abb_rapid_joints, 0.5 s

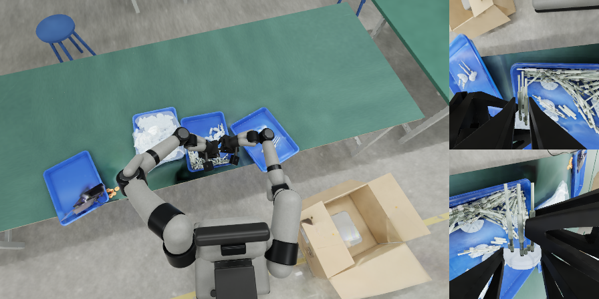R joints -12 7 -5 -83 -57 -85 -60, 447 28 126, -2 78 -62, -1 62 78, 39. L joints -62 37 -75 -84 -41 -46 -33, 407 35 142, -5 -43 -90, -2 90 -43, 15. Camera -49 16 1284, 39 -2 -92, -7 -100 -1
T_ROB_R: MoveAbsJ [-12.2,7.0,-5.2,-82.8,-57.4,-85.1,-60.1], vmax, fine, tool0;
T_ROB_R: g_MoveTo 39.2;
T_ROB_L: MoveAbsJ [-62.5,36.5,-75.0,-83.9,-40.7,-46.1,-32.5], vmax, fine, tool0;
T_ROB_L: g_MoveTo 14.9;

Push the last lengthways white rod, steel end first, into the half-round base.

T_ROB_R: MoveAbsJ [-14.7,15.6,-7.5,-85.8,-54.4,-76.8,-63.4], vmax, fine, tool0;
T_ROB_R: g_MoveTo 0.0;
T_ROB_L: MoveAbsJ [-73.6,45.0,-80.0,-91.7,-31.4,-47.7,-43.2], vmax, fine, tool0;
T_ROB_L: g_MoveTo 16.5;
